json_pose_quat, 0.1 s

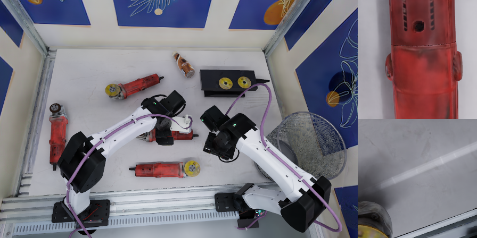R 174 -191 150, -2 -1 -100, -41 -91 1, 39. L 286 -25 104, 10 -23 -97, -99 5 -12, 85. Camera -18 23 925, 39 -10 -91, -6 -99 9
{"right": {"position": [0.174, -0.191, 0.150], "rotation": [0.005, 0.978, -0.209, -0.008], "gripper": 0.039}, "left": {"position": [0.286, -0.025, 0.104], "rotation": [0.041, 0.679, -0.723, 0.120], "gripper": 0.085}}

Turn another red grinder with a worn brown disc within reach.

{"right": {"position": [0.175, -0.191, 0.152], "rotation": [0.000, 0.978, -0.210, -0.002], "gripper": 0.040}, "left": {"position": [0.288, 0.000, 0.095], "rotation": [-0.003, 0.689, -0.721, 0.076], "gripper": 0.086}}
